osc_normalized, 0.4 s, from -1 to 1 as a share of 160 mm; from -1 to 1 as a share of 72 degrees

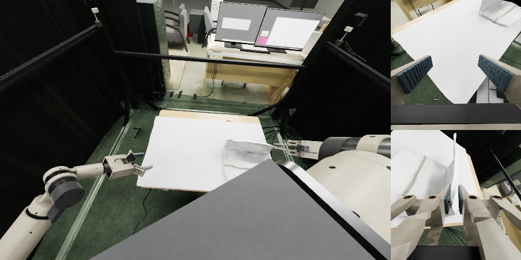R 236 -614 148, 73 47 -50, 69 -50 53, 12. L 464 27 132, 18 -72 -67, -97 -24 0, 75. Base. Head -27 52. Camera 117 -23 743, 53 -32 -78, -46 -89 5

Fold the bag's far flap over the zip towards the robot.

[-0.296, 0.239, -0.173, -0.005, -0.002, 0.013, 1.00, 0.000, -0.002, 0.000, 0.000, 0.000, 0.000, -1.00, 0.000, 0.000, -0.003, 0.000, 0.000]
